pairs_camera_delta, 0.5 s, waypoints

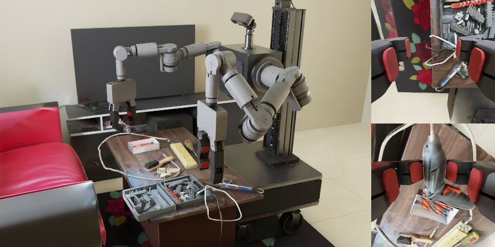R -360 33 2209, 0 94 33, 65 -25 72, 28. L 96 200 1531, -1 94 34, -31 -33 89, 106. Camera 870, 0 -94 -34

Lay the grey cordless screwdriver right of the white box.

R: position x=-1 y=+15 z=+7 rotation rx=+0.4 ry=+0.4 rz=+0.6 grip=-10 | L: position x=+0 y=+0 z=+0
